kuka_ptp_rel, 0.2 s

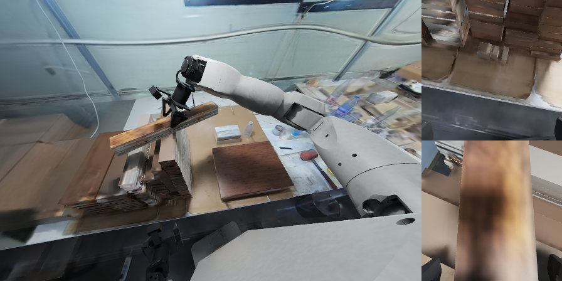R joints -71 -36 64 93 -26 -43 72, 595 27 493, -9 64 -76, 99 13 0, 78. L joints -51 7 -2 -140 4 44 -2, 275 202 181, 70 -6 -71, -9 -100 0, 89. Torso joints -38. Base. Head -25 52. Camera 179 26 825, 57 -26 -78, -42 -91 0

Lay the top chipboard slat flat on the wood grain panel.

R: PTP_REL {A1 -0.04, A2 0.00, A3 0.00, A4 0.00, A5 0.00, A6 -0.36, A7 0.41}
R: GRIP(79.7)
